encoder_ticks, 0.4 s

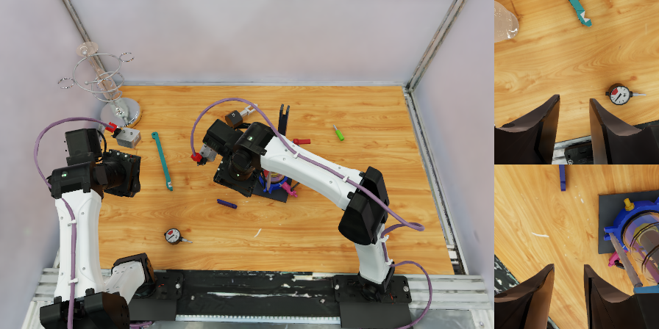R joints 58 114 111 -71 1 -13, 227 32 169, 15 21 -97, 94 -35 7, 29. L joints 15 56 61 -63 17 25, 217 325 202, 56 -15 -82, -26 -97 0, 26. Camera -163 7 962, 50 3 -86, 2 -100 -2
2705,3340,3306,1235,2063,1897,29,2215,2689,2742,1336,2236,2337,26

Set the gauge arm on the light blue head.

2725,3616,3586,1161,2029,1913,30,2215,2689,2742,1336,2236,2337,26
